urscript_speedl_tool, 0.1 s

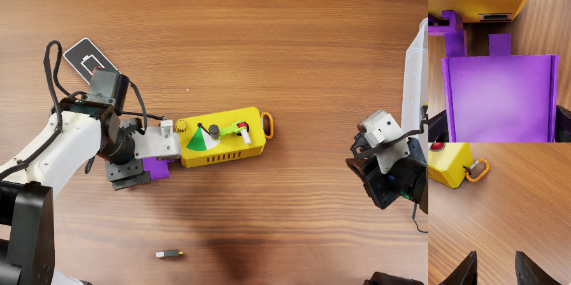R 249 754 221, -39 77 51, 79 0 62, 28. L -124 872 247, 27 96 2, 19 -3 -98, 71. Camera 906, 1 95 31, 100 -1 0

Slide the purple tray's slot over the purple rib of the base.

speedl(in_tool([0.000, 0.000, 0.000, 0.00, 0.00, 0.00]), a=5) # right
rq_move(180) # right
speedl(in_tool([0.000, 0.000, 0.000, 0.00, 0.00, 0.00]), a=5) # left
rq_move(174) # left
